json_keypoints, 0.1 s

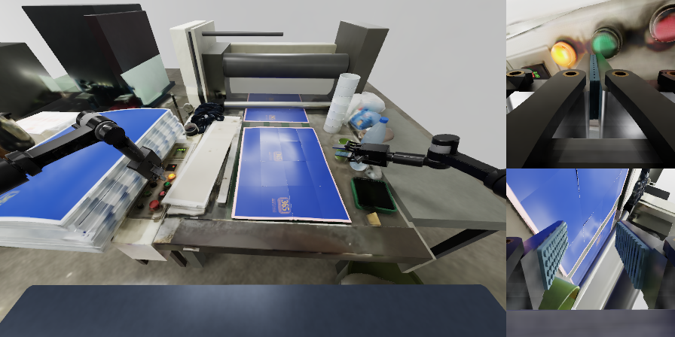R 774 -409 116, 68 63 -37, 1 50 87, 41. L 644 423 60, 37 9 -93, -87 37 -31, 0. Base. Camera 110 1 647, 71 0 -70, 0 -100 -1
{"right": {"points": [692.6, -484.6, 161.5, 773.6, -424.2, 89.8, 774.5, -393.5, 143.1]}, "left": {"points": [600.2, 412.5, 170.8, 635.7, 426.7, 56.6, 653.2, 419.3, 62.9]}, "base": [0.0, 0.0, 0.000]}

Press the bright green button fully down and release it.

{"right": {"points": [692.7, -484.6, 161.5, 773.6, -424.6, 89.1, 774.6, -393.1, 143.8]}, "left": {"points": [601.2, 413.2, 167.7, 636.6, 427.3, 53.4, 654.1, 419.9, 59.7]}}
